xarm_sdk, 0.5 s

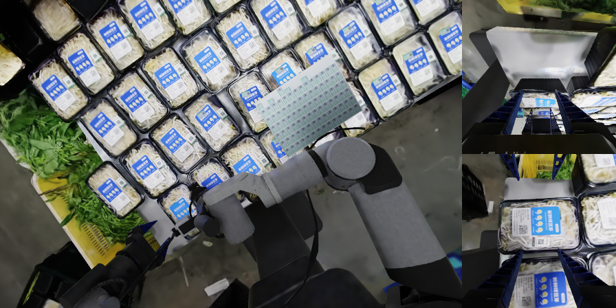R 275 113 81, -2 48 -88, 100 4 0, 72. L 263 269 92, 1 -35 -94, 100 4 0, 70. Camera 428 -110 828, -10 7 -99, -54 -84 0
right.set_servo_cartesian([275.2, 112.6, 80.8, -179.9, -28.5, 92.4])
right.set_gripper_position(592)
left.set_servo_cartesian([263.2, 269.3, 92.3, -179.9, 20.3, 92.5])
left.set_gripper_position(573)

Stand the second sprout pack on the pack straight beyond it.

right.set_servo_cartesian([274.2, 126.1, 80.3, -179.9, -28.2, 92.5])
right.set_gripper_position(590)
left.set_servo_cartesian([264.5, 260.0, 62.2, -179.8, 20.4, 92.5])
left.set_gripper_position(571)
